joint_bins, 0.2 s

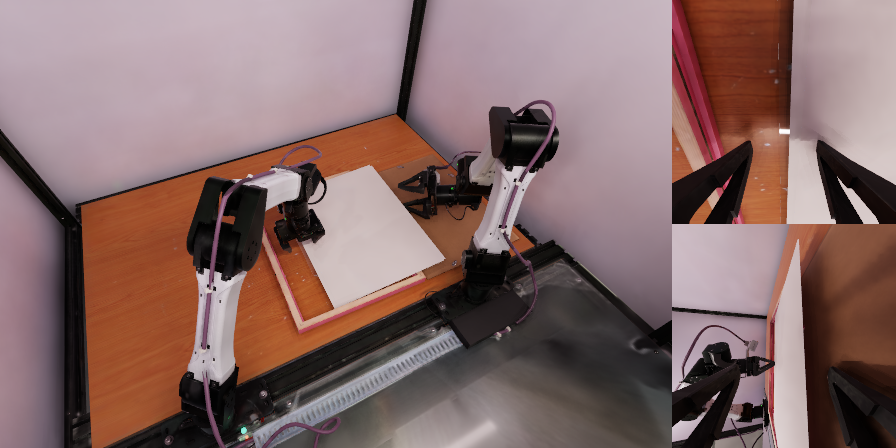R joints -32 107 34 6 -74 16, 316 -312 57, 60 76 -25, -5 -28 -96, 86. L joints -44 126 93 -53 -1 -43, 312 5 24, 7 -4 -100, -2 -100 3, 63. Camera -250 178 782, 59 -29 -76, -44 -90 0

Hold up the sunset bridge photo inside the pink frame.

129 126 128 130 129 131 255 128 128 128 128 128 128 187
